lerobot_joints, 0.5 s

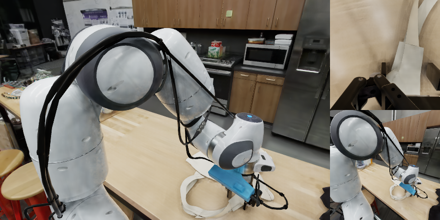R joints -13 1 -16 -146 -1 149 -10, 397 -229 12, 0 -3 -100, 33 94 -3, 62. Camera -125 -284 617, 75 50 -44, 54 -84 -4
{"j1.pos": -13.2, "j2.pos": 1.0, "j3.pos": -16.2, "j4.pos": -145.9, "j5.pos": -0.8, "j6.pos": 148.6, "j7.pos": -10.0, "grip.pos": 71}

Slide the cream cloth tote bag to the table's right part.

{"j1.pos": -13.1, "j2.pos": 0.1, "j3.pos": -16.8, "j4.pos": -145.2, "j5.pos": 1.5, "j6.pos": 146.6, "j7.pos": -12.9, "grip.pos": 29}
